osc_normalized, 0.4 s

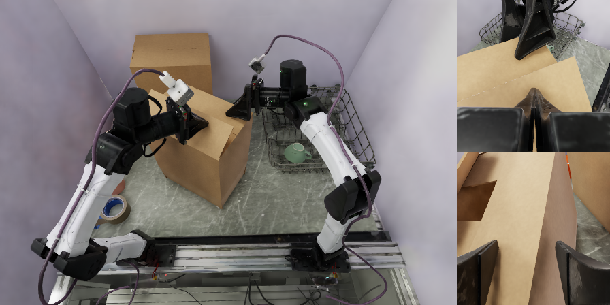R 370 11 380, 21 96 -19, 88 -27 -38, 70. L 259 87 436, 56 -81 -19, -82 -57 3, 0. Camera -178 9 956, 55 2 -83, 3 -100 0

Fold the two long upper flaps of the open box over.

[0.001, 0.002, -0.002, 0.000, 0.000, 0.000, -0.54, 0.053, -0.033, -0.117, 0.058, 0.038, -0.004, 1.00]
